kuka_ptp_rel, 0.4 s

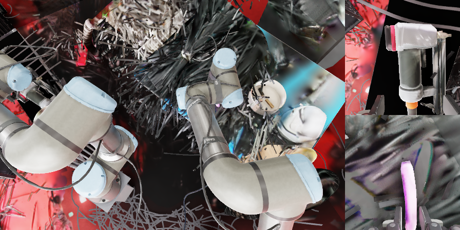R joints -46 -125 -89 -55 89 172, 581 97 542, 0 0 -100, -78 63 0, 26. L joints -1 -90 -118 -63 91 2, 138 711 640, 0 0 -100, 100 -5 0, 75. Camera 78 -17 1697, 26 17 -95, 54 -84 0

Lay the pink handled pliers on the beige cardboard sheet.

R: PTP_REL {A1 0.03, A2 -0.23, A3 -0.25, A4 0.49, A5 0.00, A6 0.03}
R: GRIP(26.6)
L: GRIP(75.1)
